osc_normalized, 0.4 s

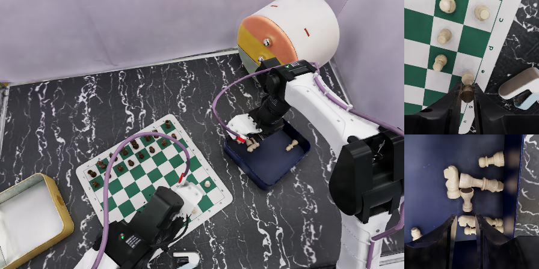R 421 -218 51, -13 31 -94, 91 41 1, 24. L 208 74 58, 26 -32 -91, -76 -65 1, 15. Camera 144 2 754, 39 -7 -92, -18 -98 0

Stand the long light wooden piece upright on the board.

[0.001, -0.003, 0.001, 0.000, 0.000, 0.000, 0.49, 0.001, 0.000, -0.081, -0.002, 0.001, 0.006, 1.00]
